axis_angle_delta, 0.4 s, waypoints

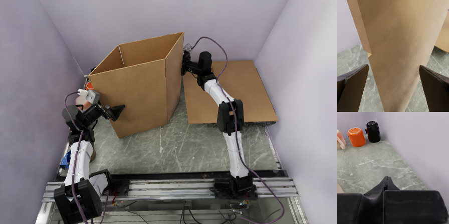R 601 10 239, 41 91 0, 91 -41 -1, 0. L 316 259 286, 78 -63 6, -63 -78 0, 86. Camera -178 9 956, 55 2 -83, 3 -100 0

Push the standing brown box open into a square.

right position: 0.3 -0.6 -0.9; rotation: -0.41 0.52 0.75 1.4
left position: -3.5 2.5 -0.5; rotation: 0.13 0.56 0.82 0.3; gripper: 9.0
